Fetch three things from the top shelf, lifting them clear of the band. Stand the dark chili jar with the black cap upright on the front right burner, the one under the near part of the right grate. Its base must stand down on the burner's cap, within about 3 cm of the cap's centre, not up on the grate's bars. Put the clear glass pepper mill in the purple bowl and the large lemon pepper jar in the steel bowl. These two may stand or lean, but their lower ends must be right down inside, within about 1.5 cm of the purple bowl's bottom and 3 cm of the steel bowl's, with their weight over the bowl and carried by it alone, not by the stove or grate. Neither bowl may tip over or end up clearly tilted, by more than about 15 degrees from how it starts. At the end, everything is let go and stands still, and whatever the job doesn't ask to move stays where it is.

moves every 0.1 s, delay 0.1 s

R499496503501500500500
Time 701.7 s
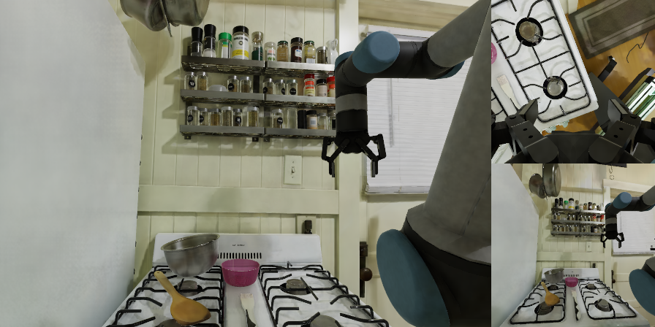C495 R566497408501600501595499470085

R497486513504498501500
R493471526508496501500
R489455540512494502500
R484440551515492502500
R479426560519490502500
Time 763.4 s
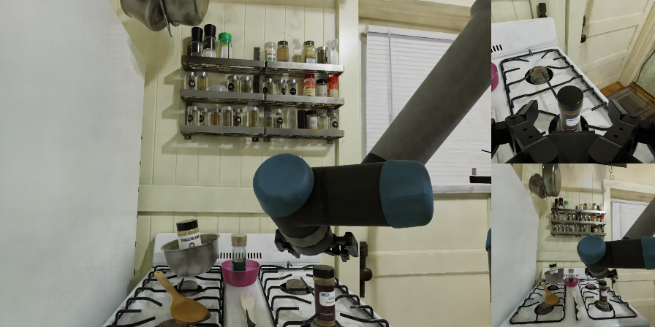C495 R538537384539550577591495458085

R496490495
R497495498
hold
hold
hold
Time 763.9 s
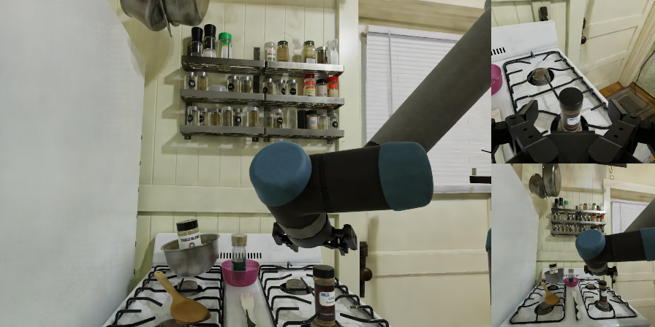C495 R537534383538550577591495458085

hold
hold
hold
hold
hold
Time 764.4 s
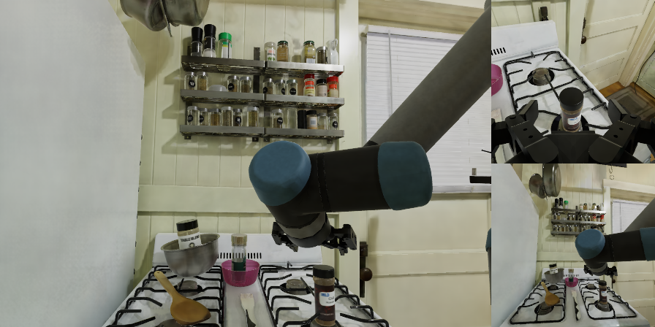C495 R537534383538551577591495458085

hold
hold
hold
hold
hold
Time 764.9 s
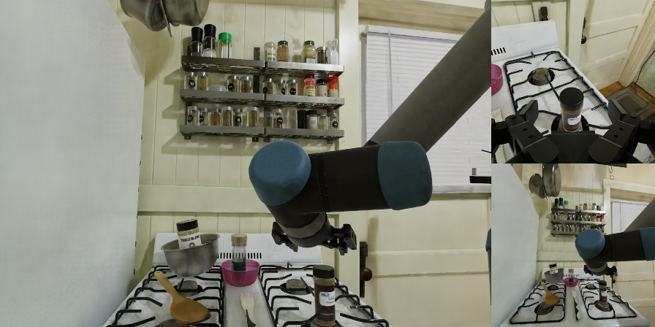C495 R537534383538551577591496458085

done
